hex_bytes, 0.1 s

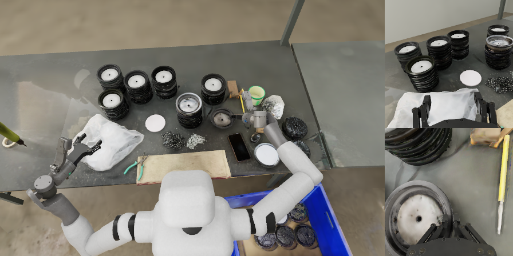R 218 1153 735, -34 75 56, 94 25 23, 9. L -449 909 465, 36 26 90, 92 4 -38, 72. Camera 1202, -1 87 49, 100 2 0

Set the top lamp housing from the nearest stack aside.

7DA81283B800800800FFF800800800800800800000
